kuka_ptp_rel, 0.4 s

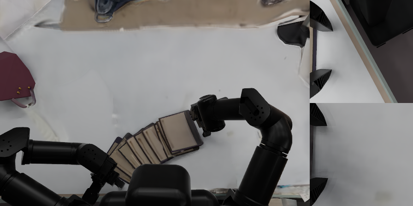R joints 59 -155 -32 -106 132 -28 -34, 442 -208 -2, 2 -7 -100, -94 -34 0, 94. L joints 63 122 36 -142 -42 -30 -54, 192 202 -1, 0 0 -100, 51 86 0, 76. Camera -18 -4 1198, 44 1 -90, -1 -100 -2

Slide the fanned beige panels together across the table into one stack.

R: PTP_REL {A1 0.09, A2 -0.12, A3 0.24, A4 -0.05, A5 0.02, A6 -0.39, A7 0.46}
R: GRIP(89.5)
L: GRIP(75.2)
